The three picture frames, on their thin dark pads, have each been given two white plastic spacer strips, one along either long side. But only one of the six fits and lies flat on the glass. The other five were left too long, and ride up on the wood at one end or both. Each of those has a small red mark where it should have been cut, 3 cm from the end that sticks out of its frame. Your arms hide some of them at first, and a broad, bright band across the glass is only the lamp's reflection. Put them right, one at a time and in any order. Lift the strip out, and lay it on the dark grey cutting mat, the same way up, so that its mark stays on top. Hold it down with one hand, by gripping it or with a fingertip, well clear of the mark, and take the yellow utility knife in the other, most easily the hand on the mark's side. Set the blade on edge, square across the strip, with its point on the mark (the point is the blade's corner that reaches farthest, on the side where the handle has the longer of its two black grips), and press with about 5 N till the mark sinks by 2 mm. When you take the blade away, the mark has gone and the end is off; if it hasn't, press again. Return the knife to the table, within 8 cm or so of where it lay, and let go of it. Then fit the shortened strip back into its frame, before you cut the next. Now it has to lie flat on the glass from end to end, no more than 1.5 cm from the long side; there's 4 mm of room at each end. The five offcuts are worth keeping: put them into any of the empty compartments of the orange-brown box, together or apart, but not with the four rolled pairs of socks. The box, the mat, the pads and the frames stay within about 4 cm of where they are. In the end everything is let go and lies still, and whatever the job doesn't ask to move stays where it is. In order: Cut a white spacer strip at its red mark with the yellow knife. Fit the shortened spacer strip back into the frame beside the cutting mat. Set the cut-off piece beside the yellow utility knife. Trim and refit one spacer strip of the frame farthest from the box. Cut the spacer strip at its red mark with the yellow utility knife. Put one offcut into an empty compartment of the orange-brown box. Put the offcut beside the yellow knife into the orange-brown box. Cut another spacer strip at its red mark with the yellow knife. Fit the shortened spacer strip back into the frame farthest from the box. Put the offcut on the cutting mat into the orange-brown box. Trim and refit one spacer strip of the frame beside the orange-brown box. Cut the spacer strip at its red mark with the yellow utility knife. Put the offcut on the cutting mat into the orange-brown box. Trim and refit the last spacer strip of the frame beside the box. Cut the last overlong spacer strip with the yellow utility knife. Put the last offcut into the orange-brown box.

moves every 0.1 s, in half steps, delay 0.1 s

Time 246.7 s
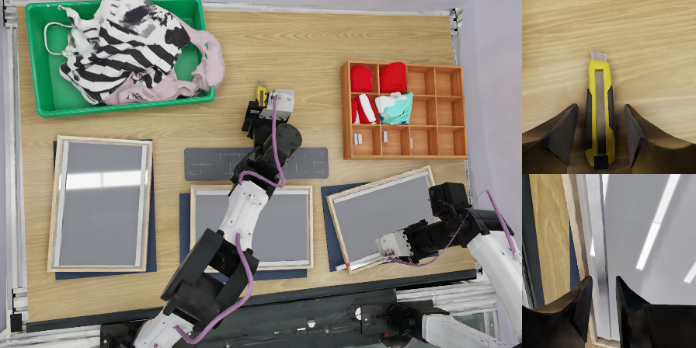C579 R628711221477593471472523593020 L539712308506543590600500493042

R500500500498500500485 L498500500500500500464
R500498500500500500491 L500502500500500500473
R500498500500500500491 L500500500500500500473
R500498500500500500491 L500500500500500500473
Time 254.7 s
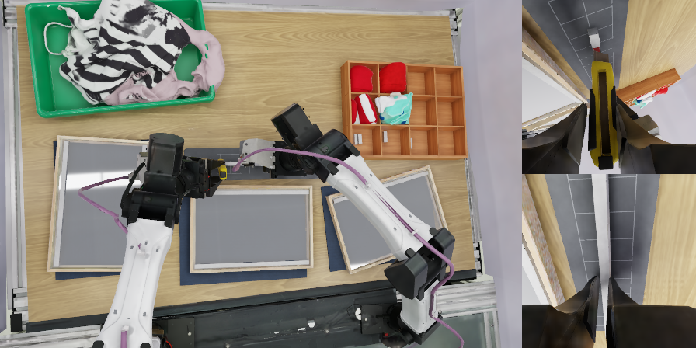C579 R552713271476597498499502600010 L512697267542584534498464593028

R492506503
R492506503
R492504503
R492506503 L498502500
R492506503
R492504503 L498504500
R492506503 L498506500498500502490
R492506503 L498508500
R492506503 L498510500
R492504503 L500508498
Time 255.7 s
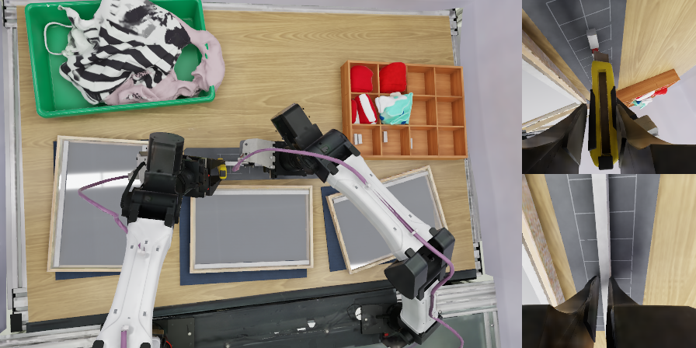C579 R552713271476597498499502600010 L512697268542584534498463593028

R492504503 L500506498
R492504503 L500508498
R492506503 L498508498
R492506503 L498506498
R492506503 L498506498
R492506503 L498506498
R492504503 L500506498
R492506503 L500506498
R492506503 L500506498
R492504503 L498506500
R492504503 L498506500
R492504503 L498506498
R492506503 L500504498
R492504503
R492506503
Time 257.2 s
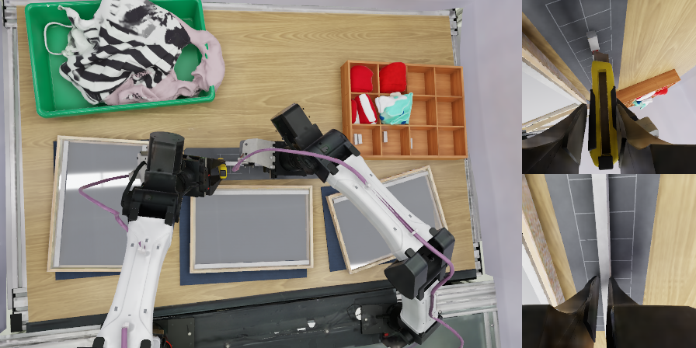C579 R552713271476597498499502600010 L512698268542584533498464593028

R492506503 L498502498
R492506501 L496502498
R492504503 L498502498
R492506503
R492506503
R492504503
R492504503 L496502498
R492506503
R492506503
R492506503
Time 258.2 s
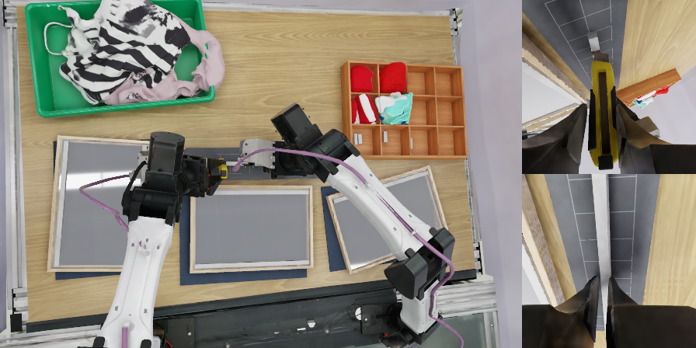C579 R552713271476597498499502600010 L512698268542584533499464593028

R492504503
R492506503
R492504503
R492504503
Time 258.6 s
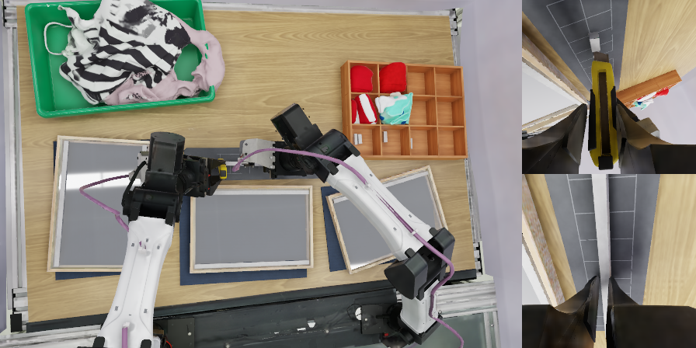C579 R552713271476597498499502600010 L512698268542585533499464593028

R492504503
R492506503
R492506503
R492506503 L502492498
R492506503 L504484500504500498490
R492504503 L504474500506500498490
R492506503 L504464502510500497490
R492506503 L504458504512500497490
R492506503 L506450506514500495490
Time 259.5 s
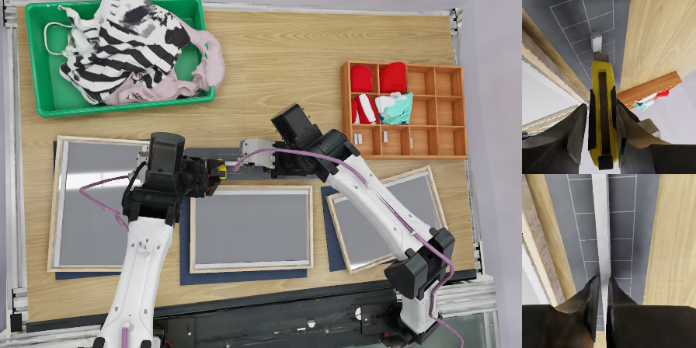C579 R552713271476597498499502600010 L511698267541585533499464593028

R492504503 L509452509515502493490
R492504503 L509456509513502493490
R492504503 L509462509511502493490
R492506503 L509464509511502493490
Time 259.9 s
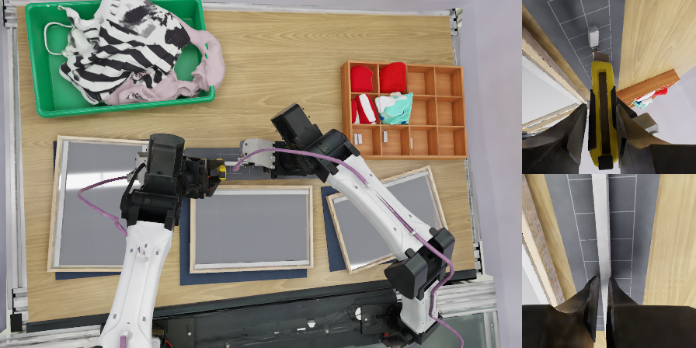C579 R552713271476597498499502600010 L511696267540585534499463593028

R492506503 L509464511513502493490
R492506503 L509464511513502493490
R492506503 L509466511513502493490
R492506503 L509472511510502495490
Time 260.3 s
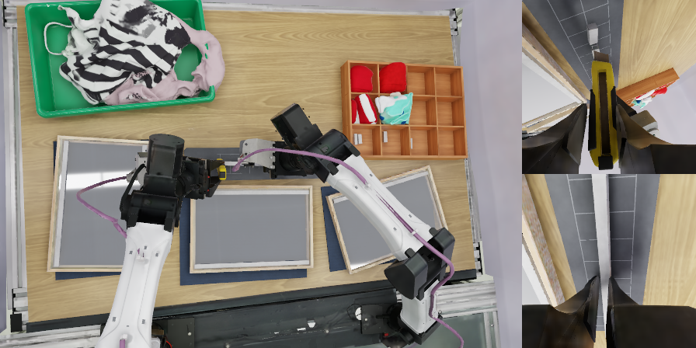C579 R552713271476597498499502600010 L511695267541584536499462592028

R492504503 L509482509506502494490
R492504501 L506490506
R492506503 L502494506
R492506503 L502496506
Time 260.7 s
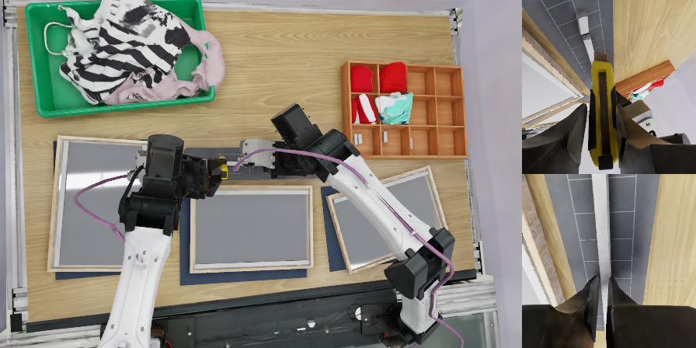C579 R552713271476597498499502600010 L512692268543582538499459591028

R492506503 L502498506
R492506501 L502498504
R492506501 L500500504
R492504503
R492504503 L500500504
R492506503
R492506503
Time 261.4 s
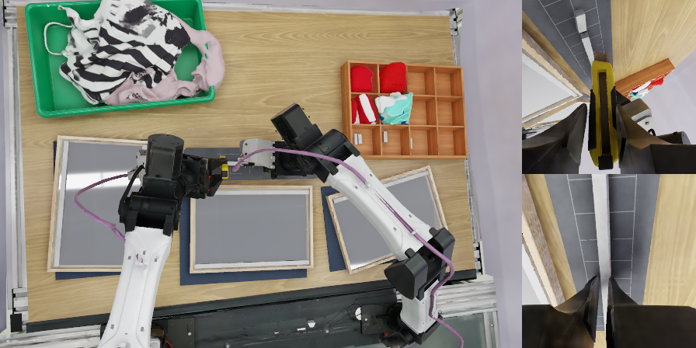C579 R552713271476597498499502600010 L512692268543582538499458591028

R492504503
R492506501
R492506503
R492506503
R492506501
R492506501
R492498503 L494498502498498502490
R492492503 L488494503498496502490
R492476503 L474484504498492504490
R492458503 L462480503496490504490
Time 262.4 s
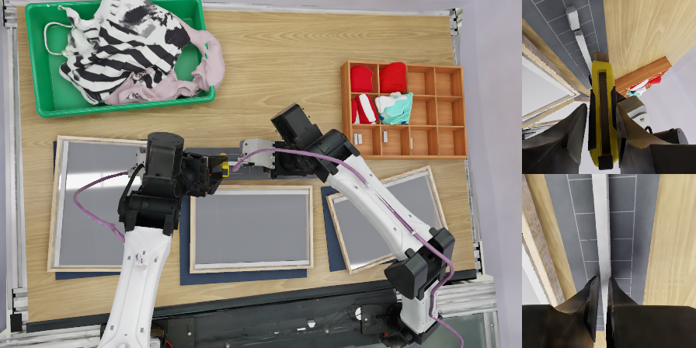C579 R552713271476597498499502600010 L512690269544581540499457590028

R496434500502502502491 L454478503499494512490
R504412494502510502491 L454474503505498520490
R525400480500526500491 L470480498518514533490
R544394467498540498491 L482488493527526546490
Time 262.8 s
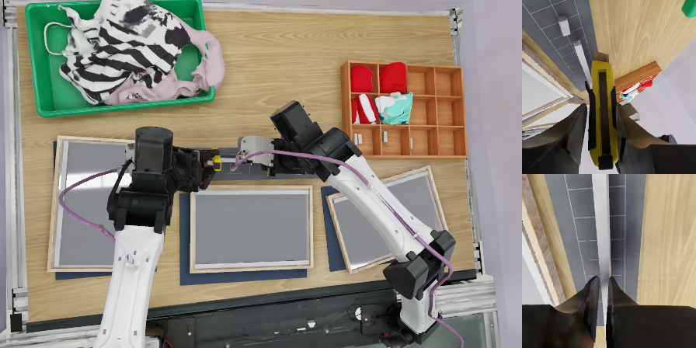C579 R550709272475597500500501600010 L508687272539582542497456590028

R561384458502562498491 L498498494540540559490
R573378453504578500491 L512502499550552568490
R583392452506594500491 L523508510557558574490
R583410460506604500491 L521518517559558580490
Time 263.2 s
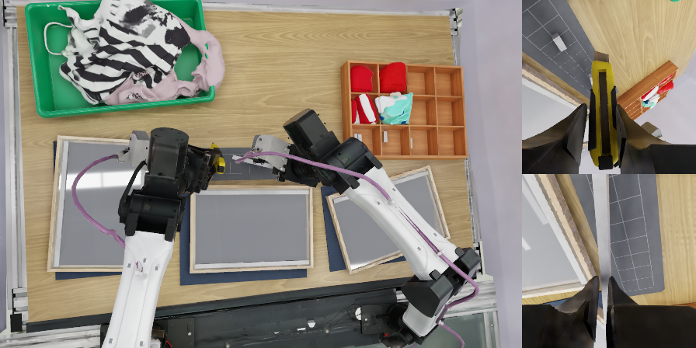C579 R557700264478598502526503597010 L509687273529582549525444579028

R581432463506610500491 L520524529560556584490
R584446468506614498491 L521520542562554588490
R591456466508616499491 L524518562564550591490
R593456464508618499491 L527524574562546592490
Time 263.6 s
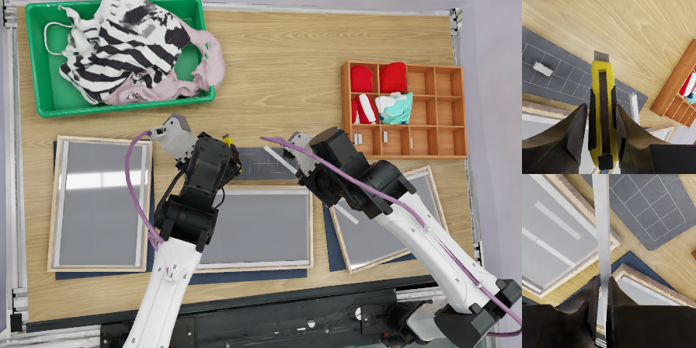C579 R568694255485598509567503574010 L517688276520574564565441548028

R593458462510618501491 L532530588558540594490
R591460464512618501491 L535518601560534594490
R589464464510616501491 L544502617558528584490
R587468464510616499491 L551486630559524576490
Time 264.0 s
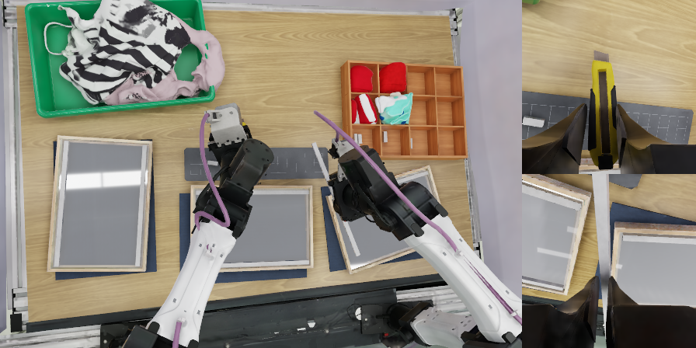C579 R580692246494599515596501529010 L526697285510564576593467516028

R587470464508616499491 L546492623552514560490
R591474458506618496491 L539506609543508549490
R595476452504618496491 L523524580530502534490
R600478445502616496491 L514534561522498524490
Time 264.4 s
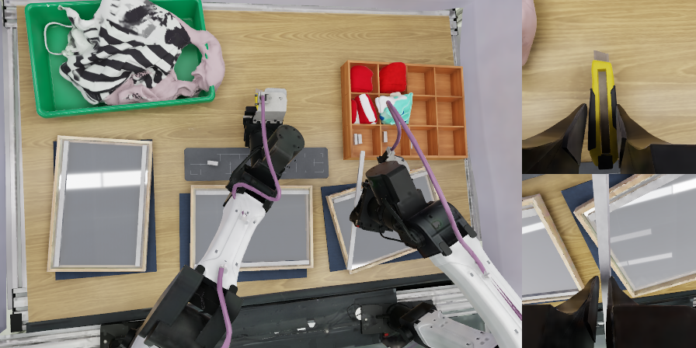C579 R591691241502598517597502477010 L536701302505550586600491500028

R604484439500614496491 L503534538517496515490
R607488435500614496491 L498532526515496509490
R607498431498606494491 L497520516514496505490
R605508429498600494491 L495512512512494503490
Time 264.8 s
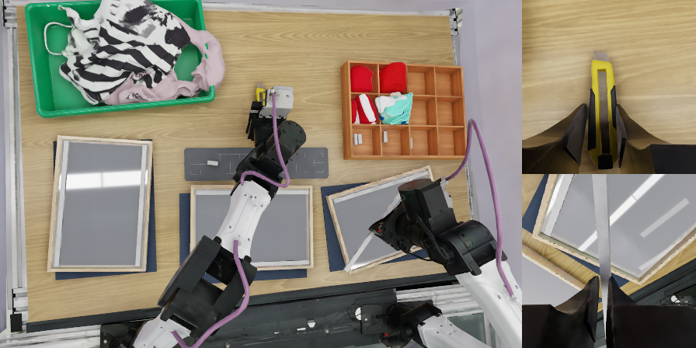C579 R603691233509599513571503430010 L538710307503547588600498498028

R599520433498582494491 L493506508510494503490
R591528436498568494491 L492506505508494505490
R576534447498546494491 L492504501506494504490
R561538460500528494491 L492504501506496504490
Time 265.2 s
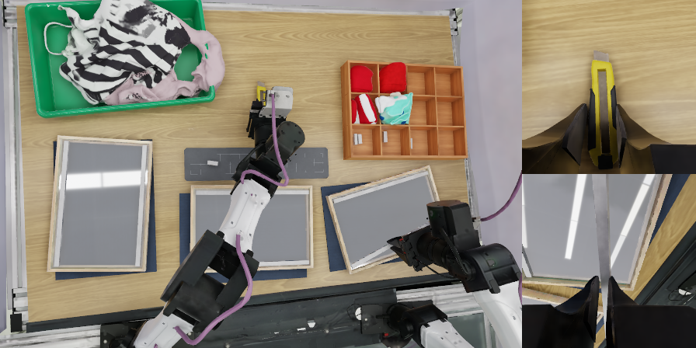C579 R616696223513599507537501407010 L538712308503545589600497498028

R542534479502514494491 L490500499506496504515
R529528490502506494491 L490500499506496504515
R518516499504502494491 L490502499504496504514
R516510501504500494491 L488508495502496506500
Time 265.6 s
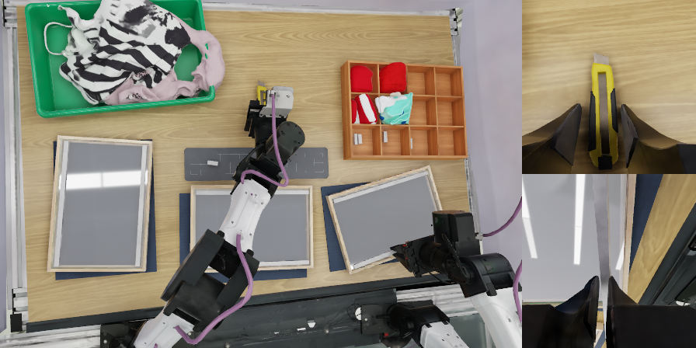C579 R621703219514599504528500404010 L538710309503543590600497498041

R516502499502500494491 L490508493500496506500
R516498497500500494491 L493504491498498506500
R516494495500500494491 L495488492
R517494493498500494491 L496472494
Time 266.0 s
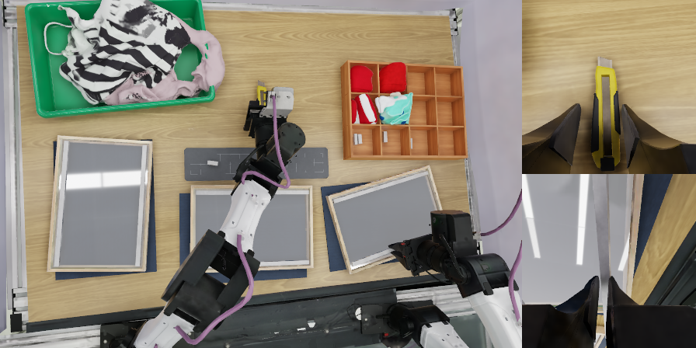C579 R621704220514599506528502404010 L538710309501541591600498500042

R517494491498500494491 L489450489
R517494491498500494491 L481426487496498500500
R517494491498500494491 L459404479500492498500
R513494491498498494491 L440388470502486496500
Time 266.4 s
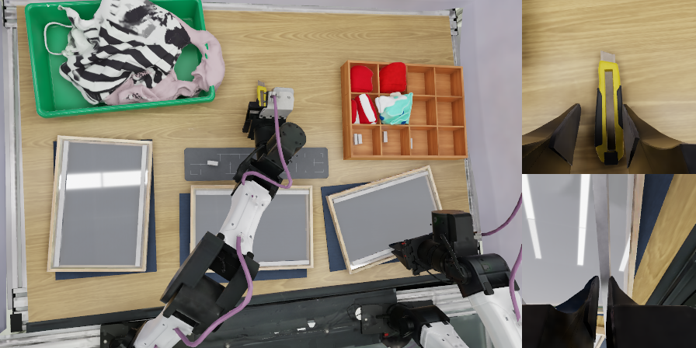C579 R621704220514599506528502404010 L537709307500544590600501500042

R509494491 L405400451502478498500
R505496492 L376422441500470498500
R502498496 L348442431498462498500
L335450427498458498500
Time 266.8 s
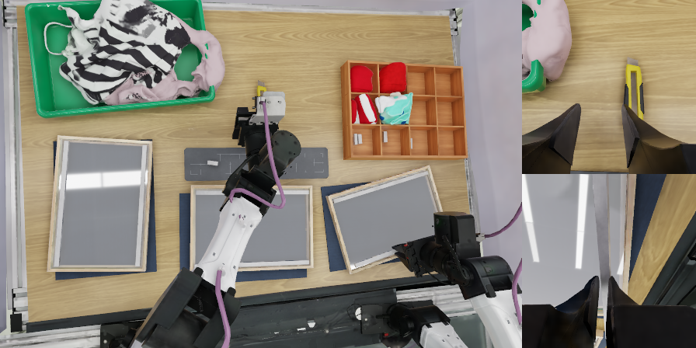C579 R623704219517598506528501404010 L526696301493542591600501508042

L335450423498458496500
L337448421500458496500
L339450421500460494500
L339456419500460496500
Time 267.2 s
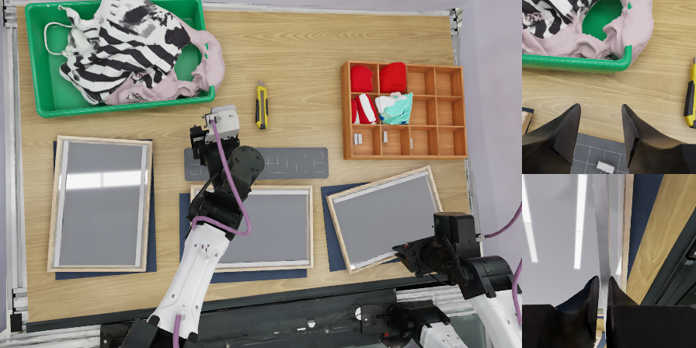C579 R623704218517598506529500404010 L502689290475541588596501527042

L345466417498464496500
L353474418496468498500
L379490428494476498500
L400502437494482498500
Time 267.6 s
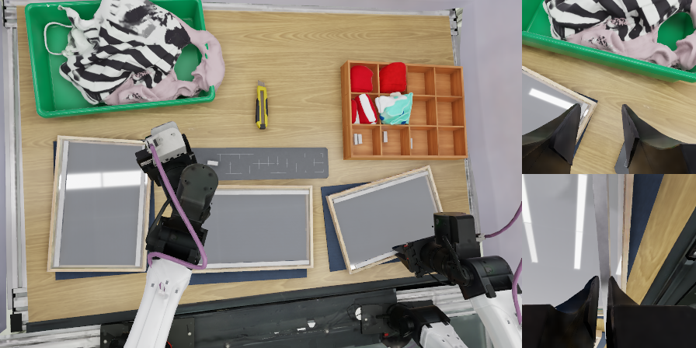C579 R623704218517598506529500404010 L478682280459540582590499544042

L435518453494492498500
L458526465492500497500
L481524479494504498500
L495512492498504496500
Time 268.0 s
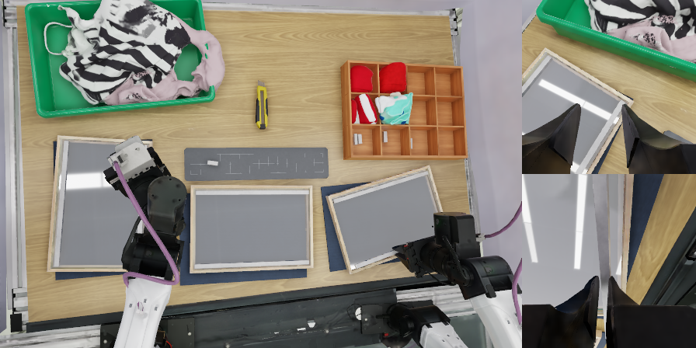C579 R623704218517598506529500404010 L466685273453542578586501551042

L500502496502504496500
L502496498502504496500
L500498496
L500498496
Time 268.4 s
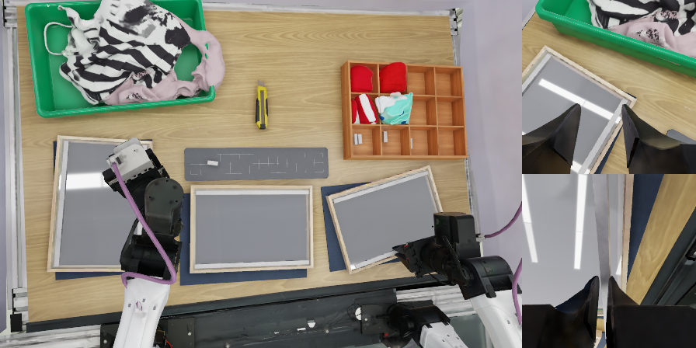C579 R623704218517598505529500404010 L466686273454542578586501550042

L500498496
L498498494
L498498496
L498498496
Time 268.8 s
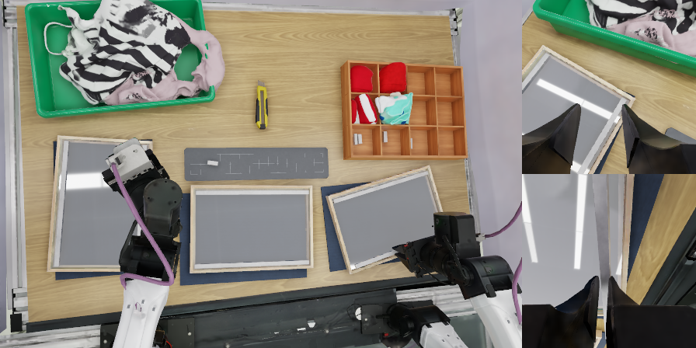C579 R623704219517598506529500404010 L466686272455542579587500549042

hold
L500504498
L498504498
L498504498
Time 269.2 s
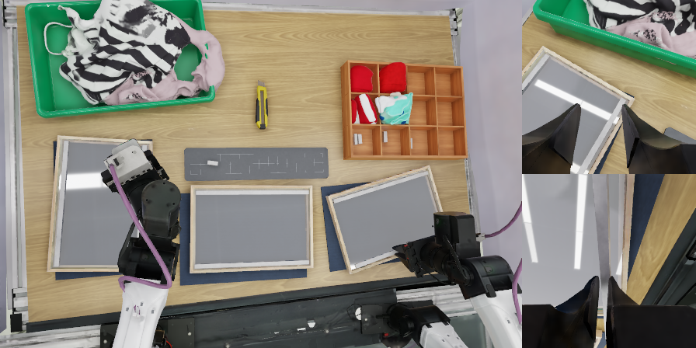C579 R623704219517598506529501404010 L466685272456542579587499549042

L498504498
L500504498
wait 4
R498506498
R498512498
R498512498
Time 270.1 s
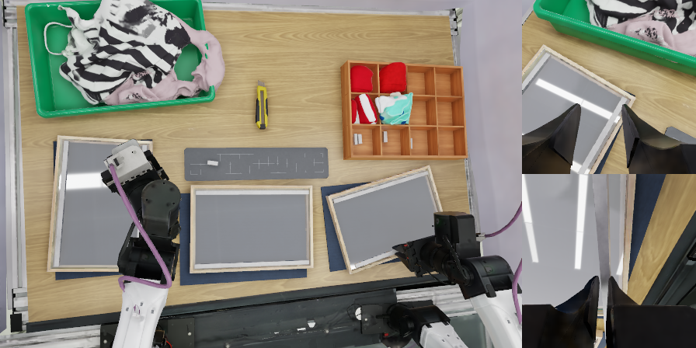C579 R623704219517598506529501404010 L466686272456542579587499549042

R498518494
R499524490
R499528488
R499528484
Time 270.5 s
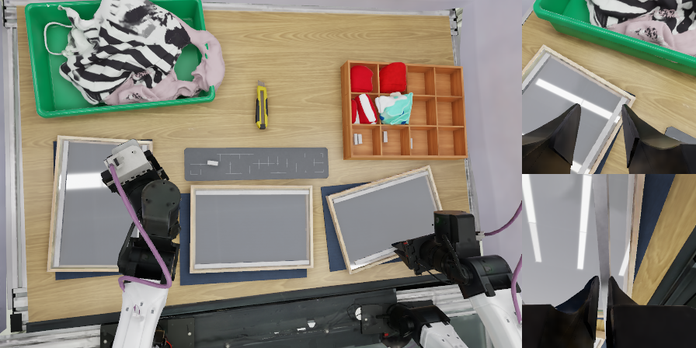C579 R623704220517598508529503404010 L466686272456542579587499549042

R499524486
R501518486
R503516486
R509516487
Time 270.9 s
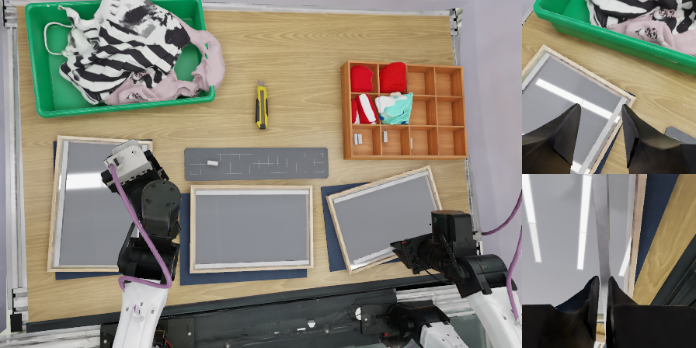C579 R623706221517598508529503404010 L466686272456542579587499549042

R513516487494502502491
R515514487494500502491
R513514487494498502491
R507514484494496502491
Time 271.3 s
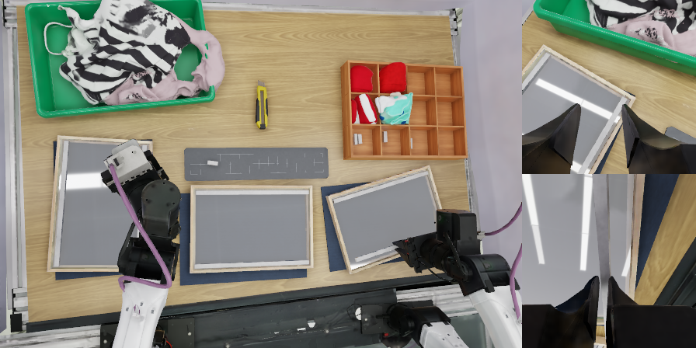C579 R625706221517598508526503403010 L466686272456542579587499549042

R503512486494496502491
R499514484494496500491
R499516484494496498491
R499518484496496496491
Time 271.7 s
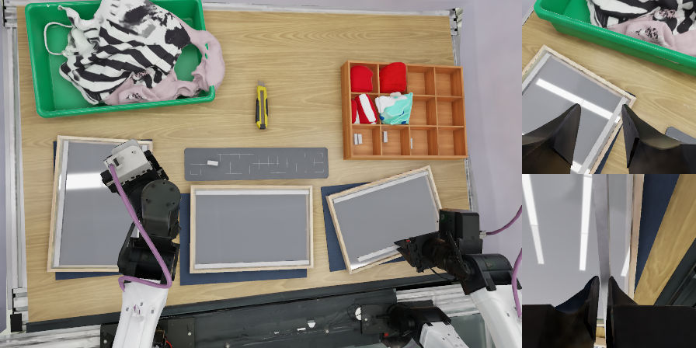C579 R626706221517598508526503404010 L466686272455542579587500549042

R499522482496496494491
R501524480497498492492
R501522482497498490491
R501520482499500488492
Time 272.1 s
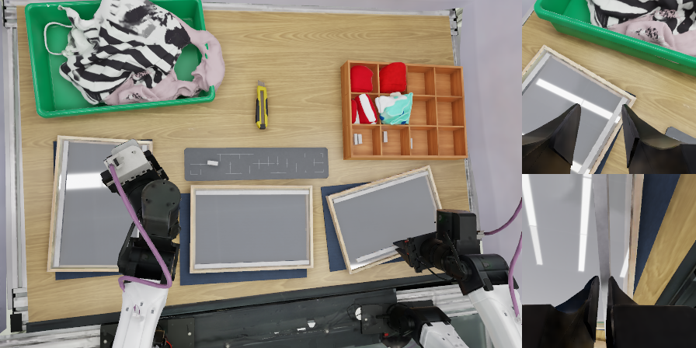C579 R626708221518598508527503404010 L466686272455542579587500549042

R501520480499500490492
R502520476499500490492
R502516472499502492491
R500516472498502494491
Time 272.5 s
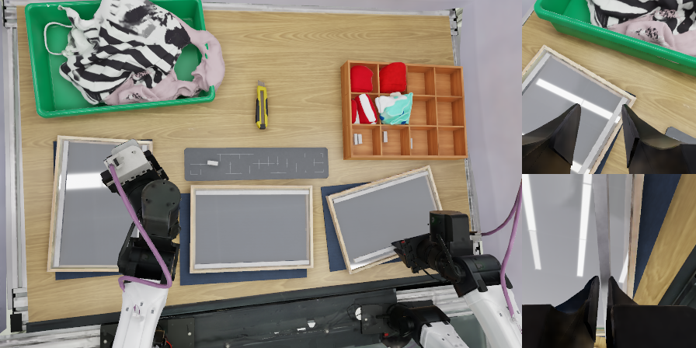C579 R626709220521597509528503404010 L466686272455542579587500549042

R500516474496502494491
R500516476496502494491
R501516480496500494491
R503514480496500494491
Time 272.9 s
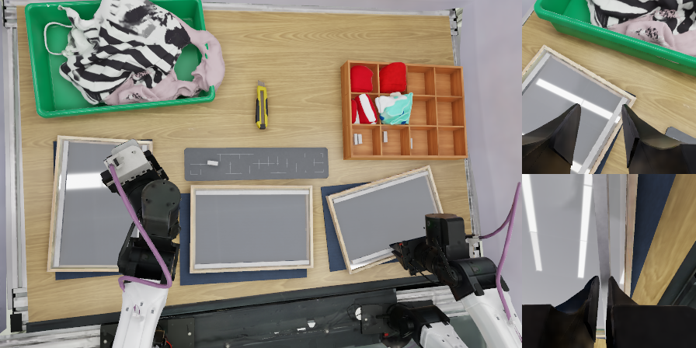C579 R625710219522597509527503404010 L466686272455542579587500549042

R505512482496500494491
R505512484496500494491
R505512484496500494491
R505512484496500494491
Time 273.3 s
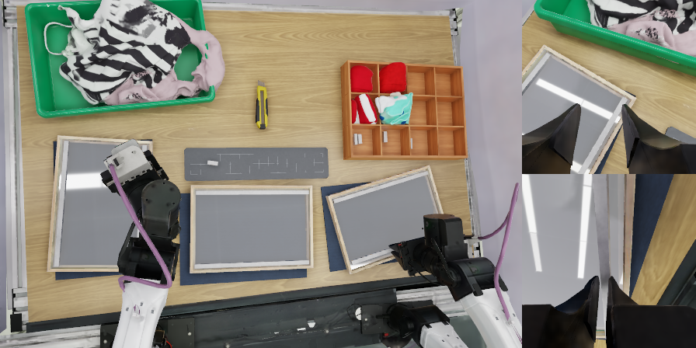C579 R625710219522597509527502404010 L466686272455542579587500549042

R505510486
R505504492
R504500496
hold
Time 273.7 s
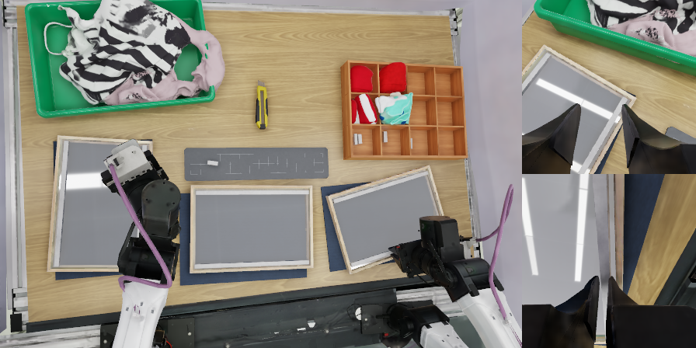C579 R625712217524597507527500404010 L466686272455542579587500549042

hold
hold
hold
hold
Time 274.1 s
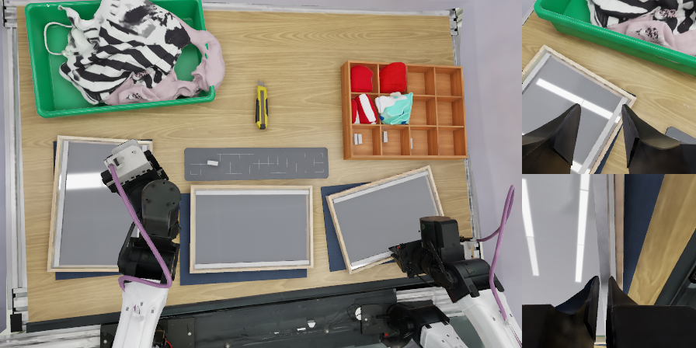C579 R625711217525597508527501404010 L466686272455542579587500549042

R500500498500500500514
R500500498500500500510
R500500498500500500509
R501502492
R501502492
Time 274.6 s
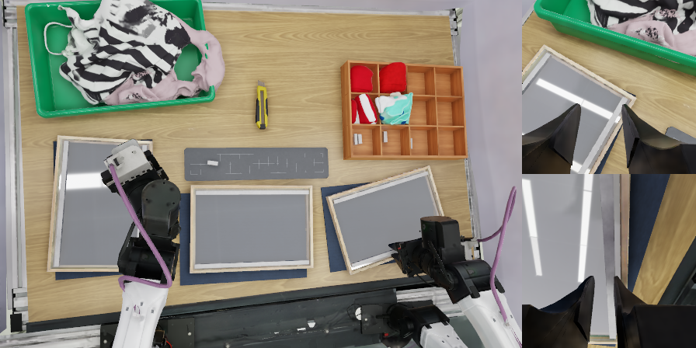C579 R625711218525596509527503404020 L466686272455542579587500549042

R501502492
R501502492
R501502492
R501502492
R501502492
R501502492
R501502492
R501502492
R500502494
R500502494
R500502494
R498502494
R498502496
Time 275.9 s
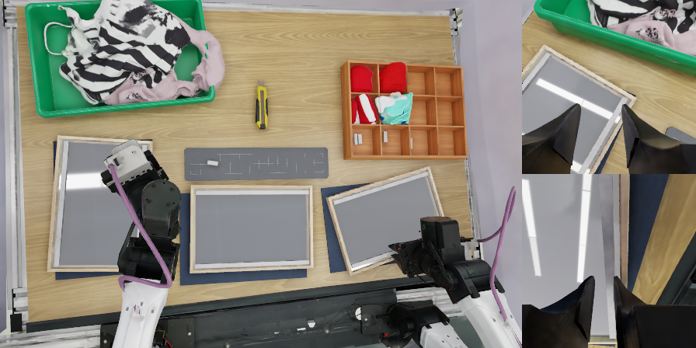C579 R625711217525596509527502404020 L466686272455542579587500549042

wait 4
R500496502
R500494502
R500484502
R500476502
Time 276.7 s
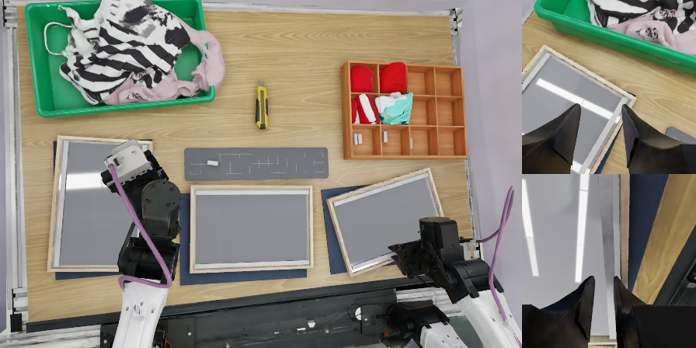C579 R625712216525597507527500404019 L466686272455542579587500549042

R498456504502498502500
R493438512504496502500
R474422526510484507500
R455418539513472511500
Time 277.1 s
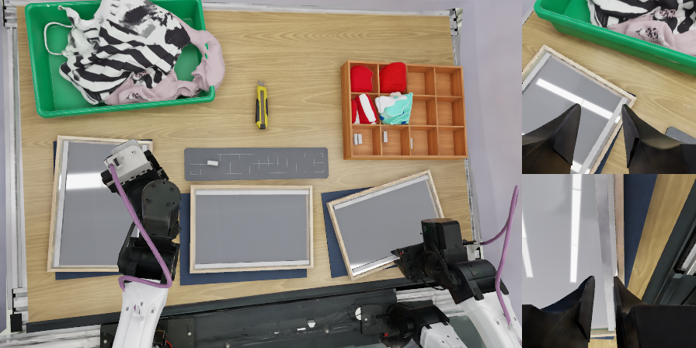C579 R625708214526597503527496404019 L466686272455542579587500549042

R426424557517454519500
R403430568518440525500
R381446576520422531513
R366458583522410536513
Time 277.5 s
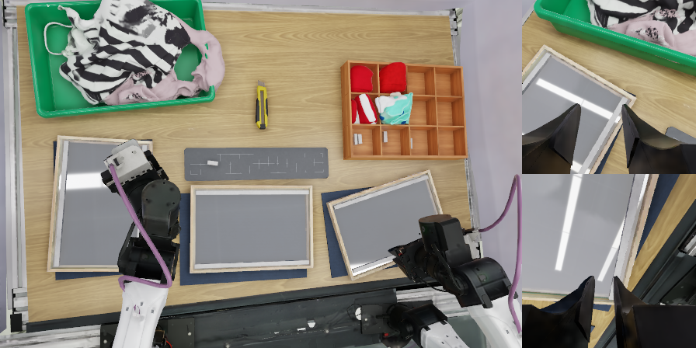C579 R617698218520598509549499413021 L466686272455542579587500549042

R359466591527404538510
R353468602535400541500
R344466610541398543500
R338466613545396545500
